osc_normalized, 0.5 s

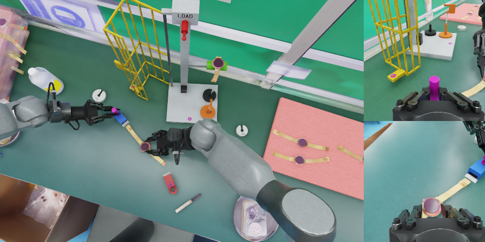R 387 33 21, -23 66 -72, 95 33 0, 37. L 480 172 58, 41 -76 -51, -88 -47 -1, 17. Camera 295 -137 997, 23 7 -97, 28 -96 0

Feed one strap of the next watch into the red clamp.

[0.000, -0.002, 0.005, 0.000, 0.000, 0.000, 1.00, -0.011, 0.011, -0.054, -0.004, -0.007, -0.001, 1.00]
